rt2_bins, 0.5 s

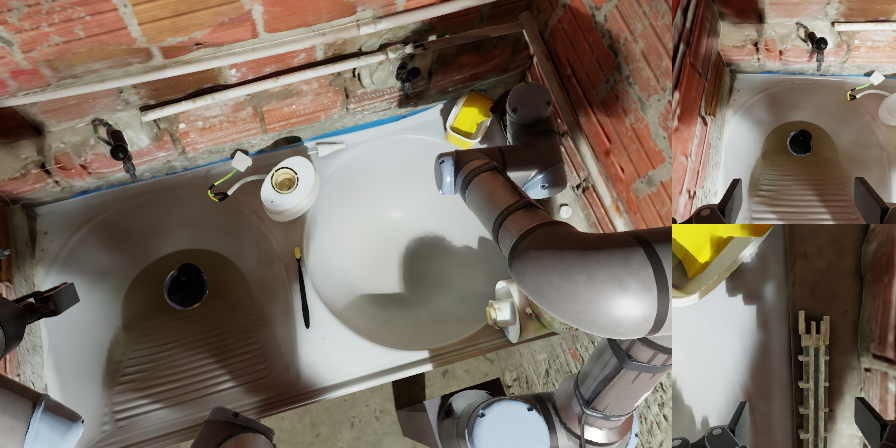R 502 -576 76, 0 -31 -95, 1 -95 31, 85. L 372 335 454, 45 -2 -89, 1 -100 2, 88. Camera 118 -20 1201, 30 -9 -95, -28 -96 0

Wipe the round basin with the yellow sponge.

0 146 131 130 118 135 184 7 128 128 128 128 128 128 0
